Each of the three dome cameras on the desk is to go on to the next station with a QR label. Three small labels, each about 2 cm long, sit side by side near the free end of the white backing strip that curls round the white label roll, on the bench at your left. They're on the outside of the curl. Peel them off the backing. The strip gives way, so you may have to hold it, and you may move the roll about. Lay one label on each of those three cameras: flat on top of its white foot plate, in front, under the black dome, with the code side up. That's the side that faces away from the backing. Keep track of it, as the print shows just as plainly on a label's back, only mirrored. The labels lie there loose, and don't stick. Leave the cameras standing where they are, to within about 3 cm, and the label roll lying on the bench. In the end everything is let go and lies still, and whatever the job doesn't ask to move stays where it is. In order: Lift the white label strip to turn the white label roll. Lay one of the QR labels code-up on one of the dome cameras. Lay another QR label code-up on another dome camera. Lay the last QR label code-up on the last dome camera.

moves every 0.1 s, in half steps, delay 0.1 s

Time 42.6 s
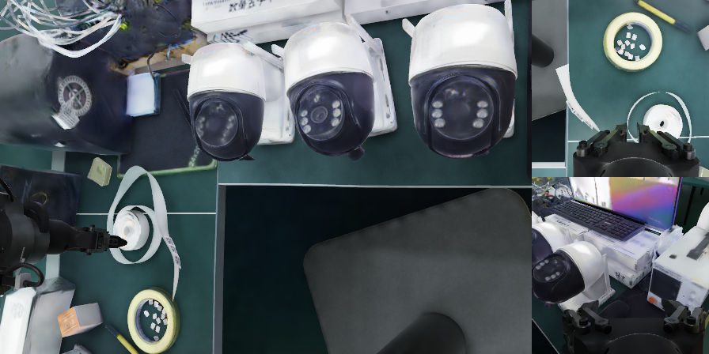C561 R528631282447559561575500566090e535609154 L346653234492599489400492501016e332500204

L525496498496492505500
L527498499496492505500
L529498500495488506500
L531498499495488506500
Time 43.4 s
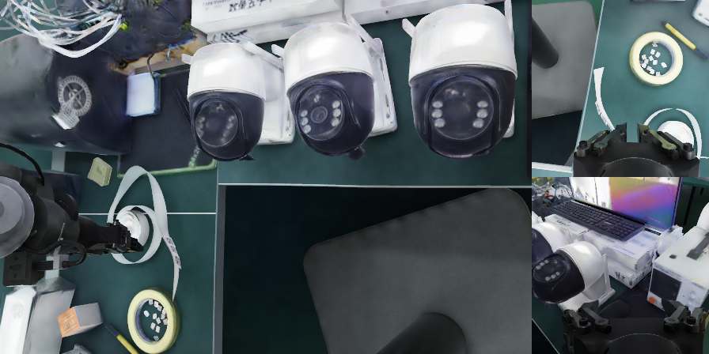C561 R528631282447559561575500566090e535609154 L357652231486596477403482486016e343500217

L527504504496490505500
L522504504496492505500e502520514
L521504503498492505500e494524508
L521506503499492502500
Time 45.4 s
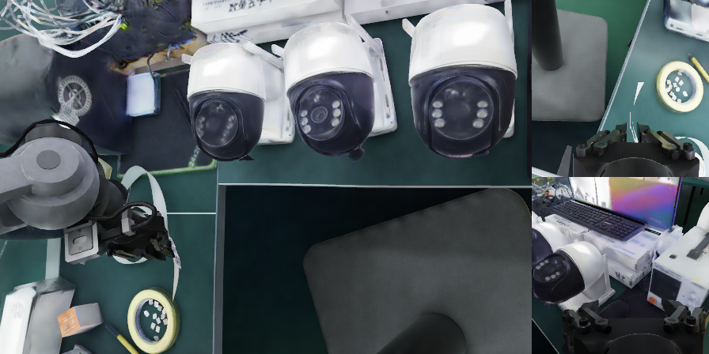C561 R528631282447559561575500566090e535609154 L370655229482591462411468468016e344514225

L506502505
L503500503e491508496
L500500504e489508495
L500502504
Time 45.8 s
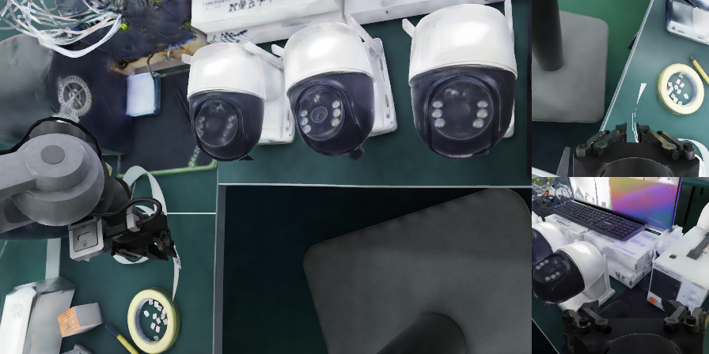C561 R528631282447559561575500566090e535609154 L371655229481590462411468467016e344515226

hold
hold
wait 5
L497508501
L495516502
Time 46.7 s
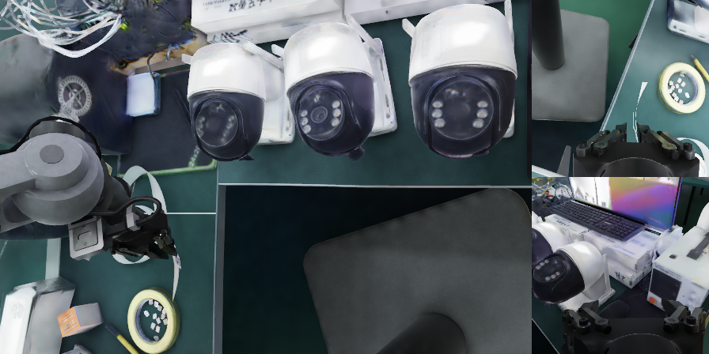C561 R528631282447559561575500566090e535609154 L371655229482591462411468467016e344516225

L495520496
L493520490
L495516491e485524495
L496512494e485522495
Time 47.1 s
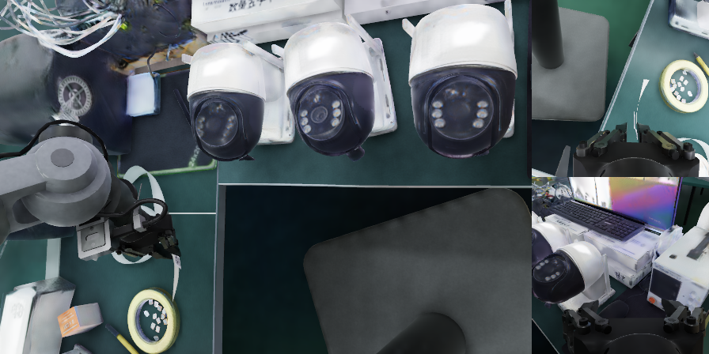C561 R528631282447559561575500566090e535609154 L370659229481591462411468467016e343519226

L502506496
hold
L498502499500500500490
L499504497500500500490
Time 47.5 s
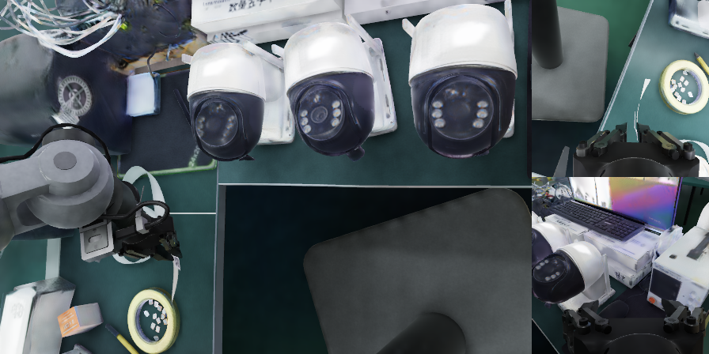C561 R528631282447559561575500566090e535609154 L370660228481591462411468467014e341521225

L497504497500500500495
L497504497
L499502497
hold
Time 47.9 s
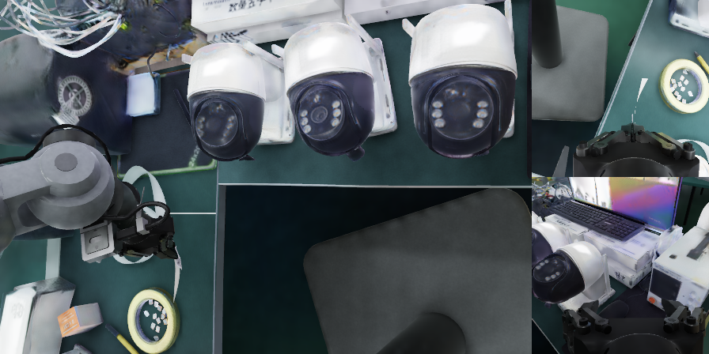C561 R528631282447559561575500566090e535609154 L369661228481591462411468467003e341521225

L499500497500500500496e493508497
Le493508497
hold
hold
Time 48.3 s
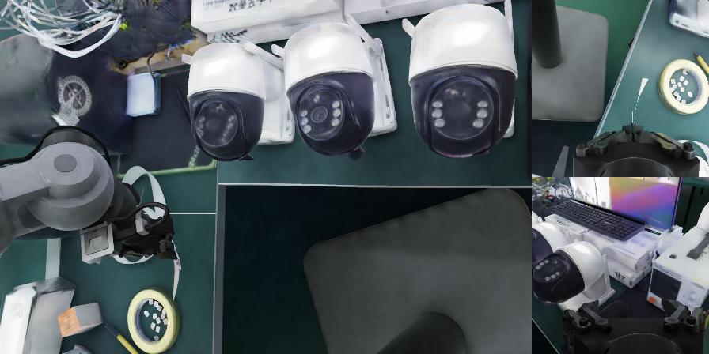C561 R528631282447559561575500566090e535609154 L369661228481591462411468467000e340522224

hold
L502500501502498495500
L502500501506496487500
L502498501511492476500
L502498501514490469500
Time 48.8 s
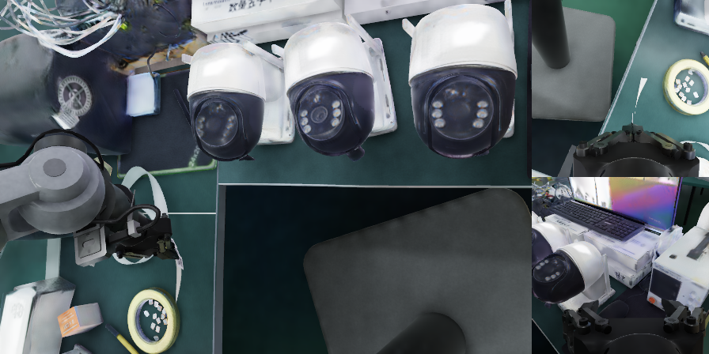C561 R528631282447559561575500566090e535609154 L370661228489593465410476464000e336522220

L499498497515488467500
L501498498515488467500e426516398
L498492504519490469500e432518394
L501488512522488471500
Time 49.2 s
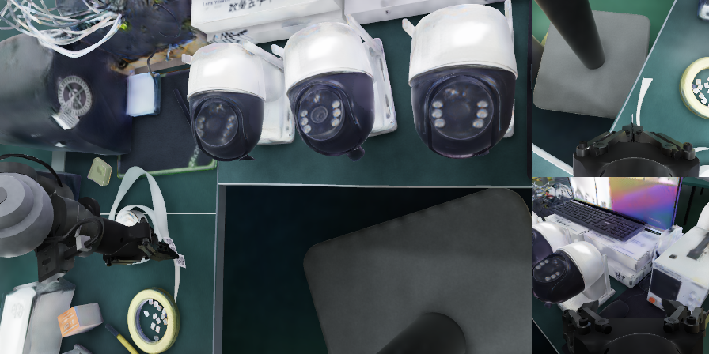C561 R528631282447559561575500566090e535609154 L370661229517596479411506455000e320523199

L499482517523490480500
L496480518519492487500
L499478522519494487500
L496488514512496492500
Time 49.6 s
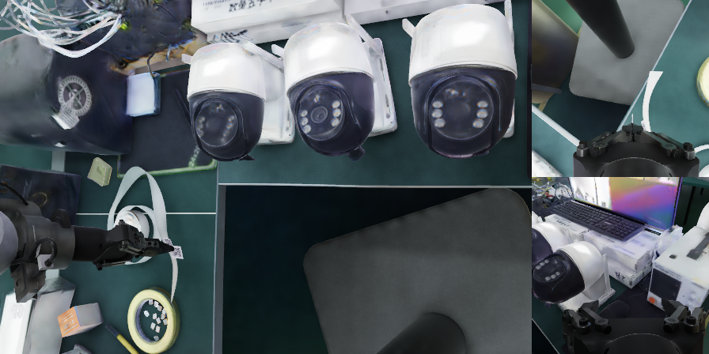C561 R528631282447559561575500566090e535609154 L370657234530595495415524453000e313525183

L497488512512496492500
L498482519518494489500
L494480522521492488500
L497488512512496492500
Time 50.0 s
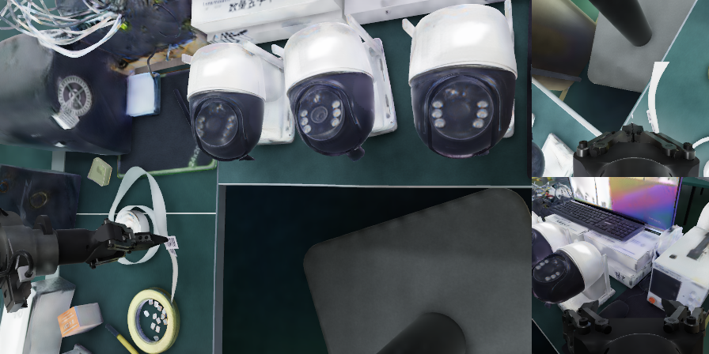C561 R528631282447559561575500566090e535609154 L369655237536593506419534453000e310527173

L497486512512496492500
L496482518518494490500
L495480520519492487500
L498488514512496492500
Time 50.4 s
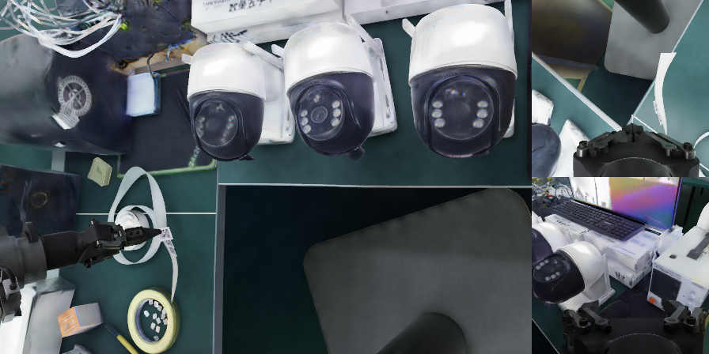C561 R528631282447559561575500566090e535609154 L369651240542589518423545454000e309529163

L495490511511496494500
L495486515515496491500
L496490509509496495500
L497498503
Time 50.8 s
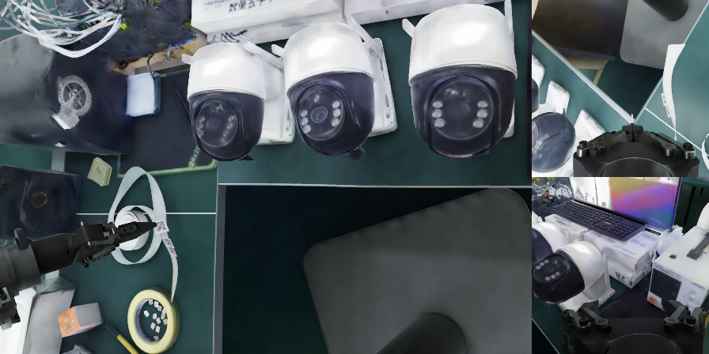C561 R528631282447559561575500566090e535609154 L369649243546585527427553457000e308532156

hold
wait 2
L504502506502496496500
L510506511505494494500
L516510514507492490500
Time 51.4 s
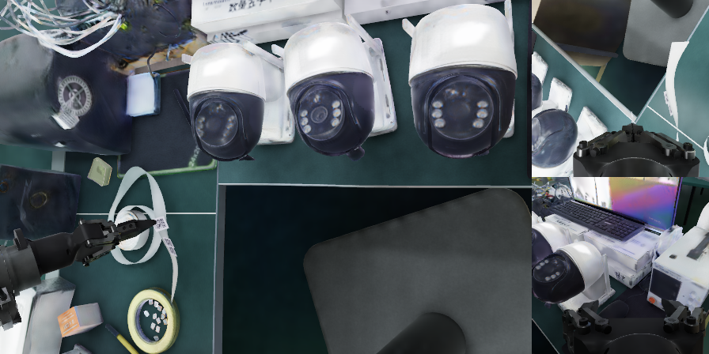C561 R528631282447559561575500566090e535609154 L370649244547583530430556456000e308533156

L519512515509492489500
L519512515510492487500
L517512512508492488500
L514514513507492490500
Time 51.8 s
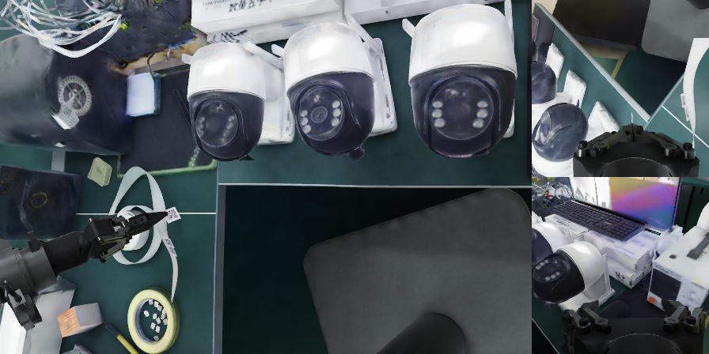C561 R528631282447559561575500566090e535609154 L374651248552576539438565456000e308535157

L518512517508492488500
L519512515508490488500
L517514516508490488500
L512510508506494492500
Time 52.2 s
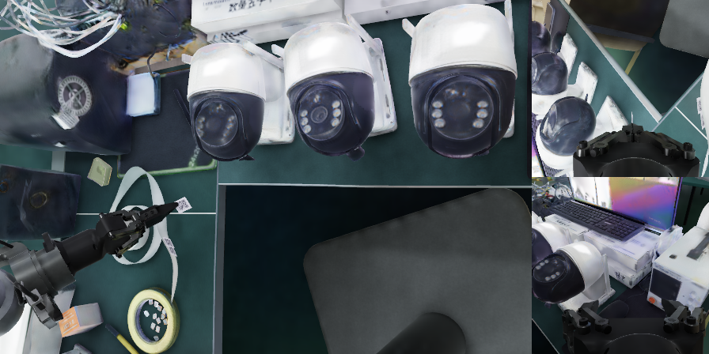C561 R528631282447559561575500566090e535609154 L378653252556568547447573457000e308537161

L512510508505494494500
L520510514506494492500
L524512511507494490500
L523512513507492490500e500526513
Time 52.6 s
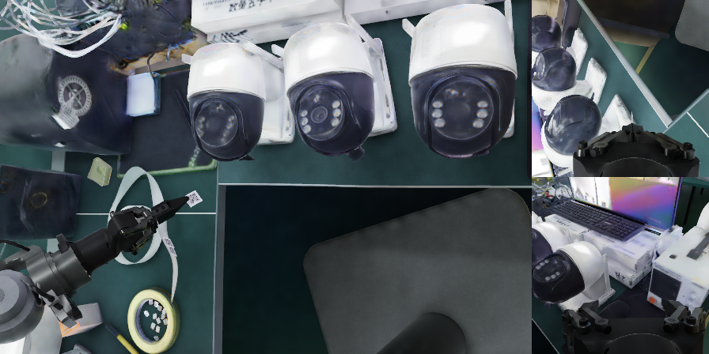C561 R528631282447559561575500566090e535609154 L382654254557562553453578459000e308540164

L518512508504494491500
L521508507505496494500
L522506506
L530506503502498496500
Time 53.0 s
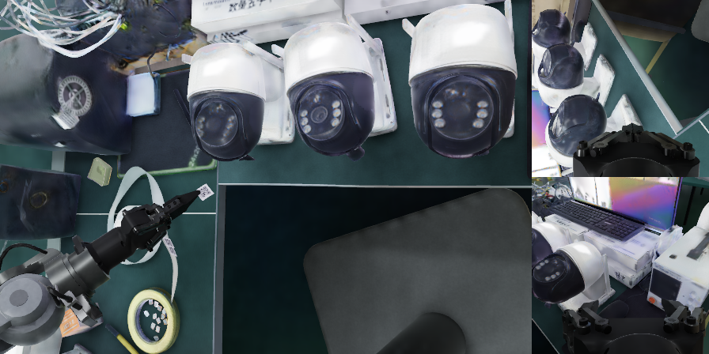C561 R528631282447559561575500566090e535609154 L386656256558558557458581460000e309544168

L531504503502498495500
L530506501502498495500
L530506501502498496500
L528504502502498496500
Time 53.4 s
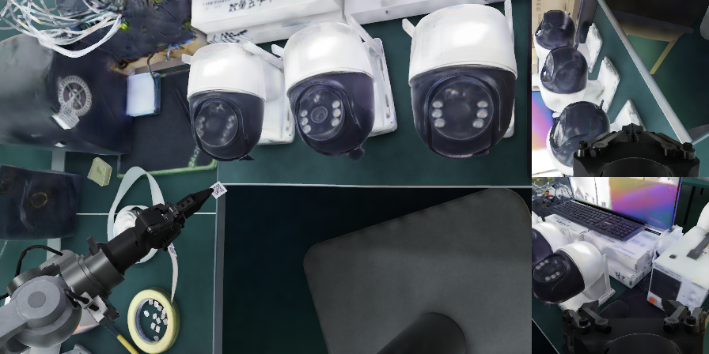C561 R528631282447559561575500566090e535609154 L392657257558555559461583461000e309546172

L529504500
L529504500502500496500
L531504499e504522506
L530504501503498497500e504524506
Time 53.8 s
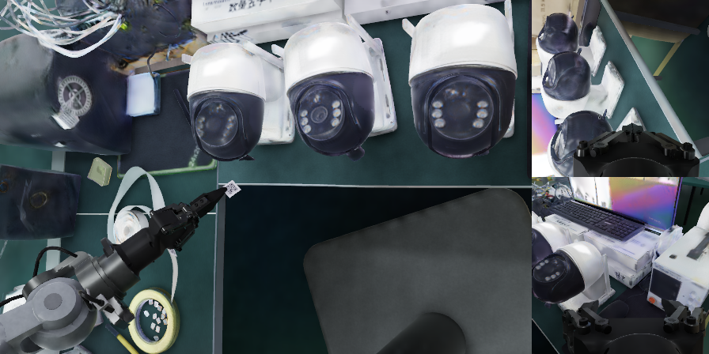C561 R528631282447559561575500566090e535609154 L398658257559553560463585462000e310549175

L530504501
L534504498
L531502499502500496500
L529504498
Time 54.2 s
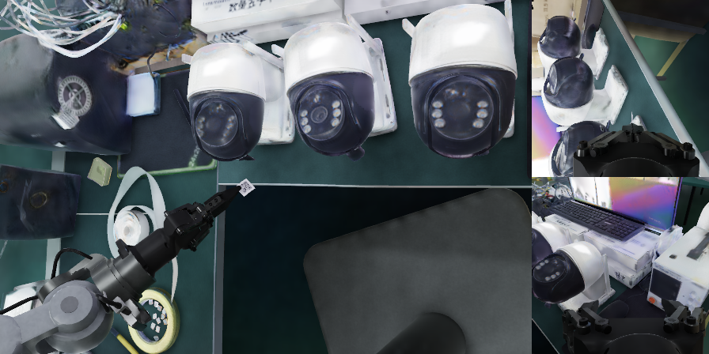C561 R528631282447559561575500566090e535609154 L404659258559551562464586464000e311553178

L527506499
L528504502501500498500
L530504501502498496500
L531504499e506526505
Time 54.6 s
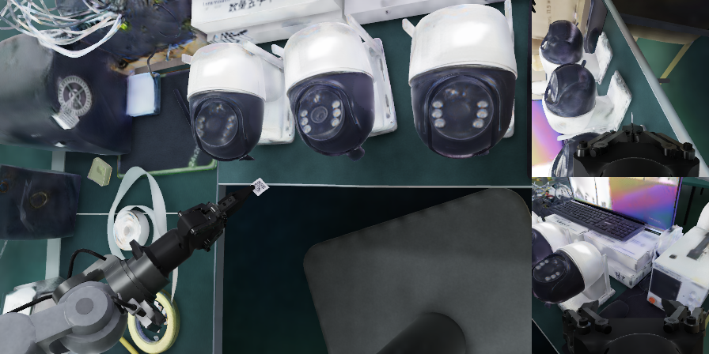C561 R528631282447559561575500566090e535609154 L408659258560550563465587464000e312556181

L531504499501500498500e506526505
L530504501503500497500
L531504499
L527506499
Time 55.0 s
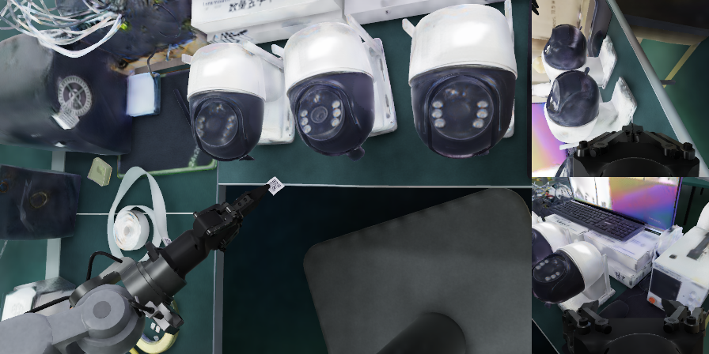C561 R528631282447559561575500566090e535609154 L415660258560548564467588465000e314561183

L528504502501500498500
L529504500502498496500
L529506500
L529506500501500498500
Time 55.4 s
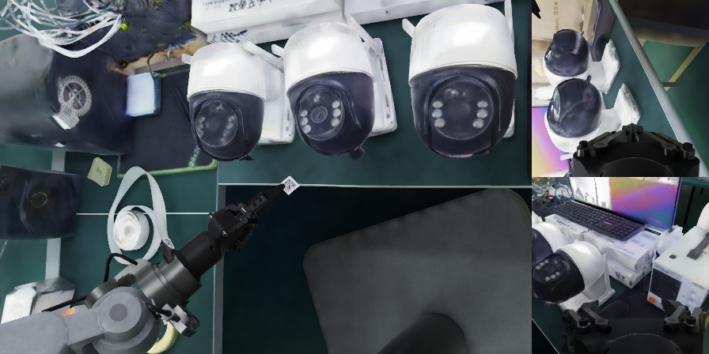C561 R528631282447559561575500566090e535609154 L421661258560546565468589466000e316565186

L528504502503500499500e510528502
L526506501503498499500e510532498
L529506500
L528506502502500496500
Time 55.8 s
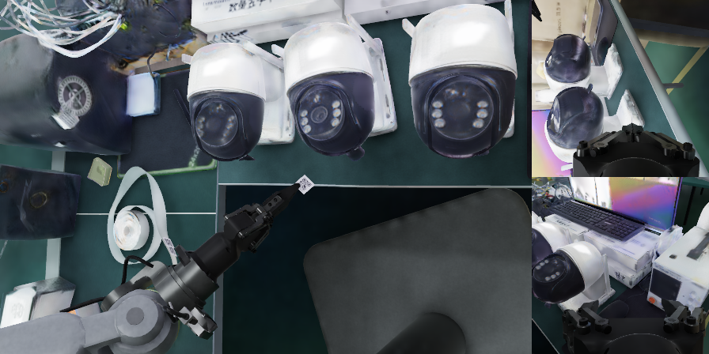C561 R528631282447559561575500566090e535609154 L427662258560545566469589467000e318570188

L526506501
L524508500501498498500
L528504502e512532497
L529506500501500498500e512534492
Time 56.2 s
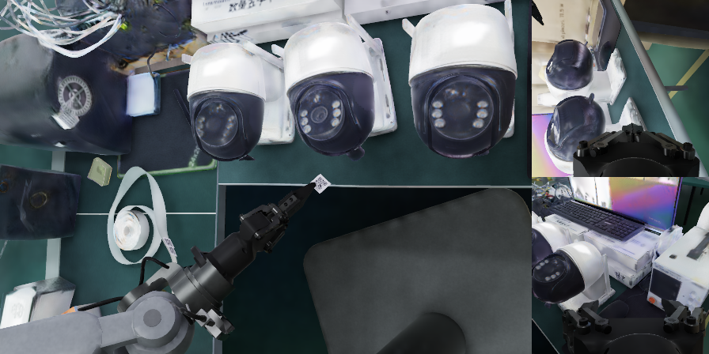C561 R528631282447559561575500566090e535609154 L432662259561543567471590468000e321573190

L528506502503498497500
L528506502
L530506501
L525504503501500498500e512530492
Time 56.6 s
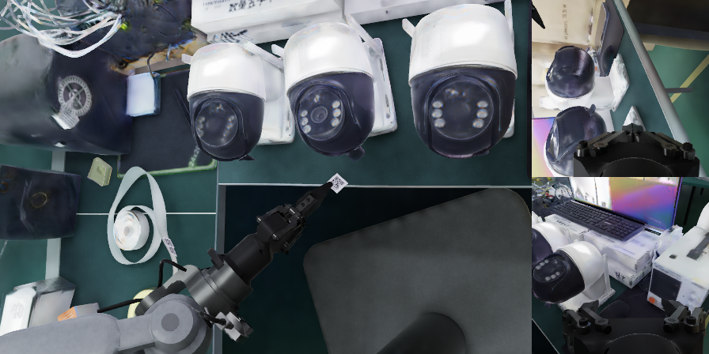C561 R528631282447559561575500566090e535609154 L439663259561541568472591470000e324580190

L526506501502500496500e513534486
L523508502
L527506504503498499500
L529504504
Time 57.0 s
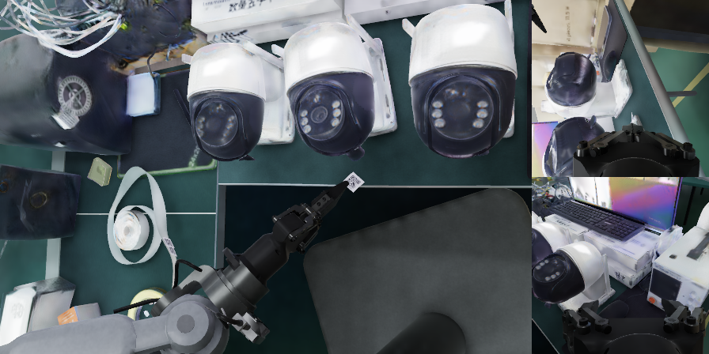C561 R528631282447559561575500566090e535609154 L444664260561539569474592471000e327585189

L530506501501500498500e517534486
L527506504503500497500e517536477
L525508503
L523506502
